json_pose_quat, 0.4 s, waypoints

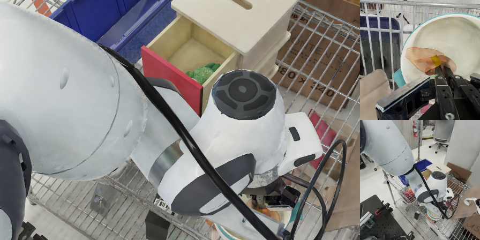R 616 -118 44, 11 -13 -99, -12 98 -14, 7. Camera 275 -207 910, 39 28 -88, 59 -81 0
{"arm": {"position": [0.616, -0.118, 0.044], "rotation": [0.052, -0.063, 0.994, -0.068], "gripper": 0.007}}

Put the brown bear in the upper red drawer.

{"arm": {"position": [0.659, -0.049, 0.207], "rotation": [0.052, -0.070, 0.996, 0.019], "gripper": 0.000}}
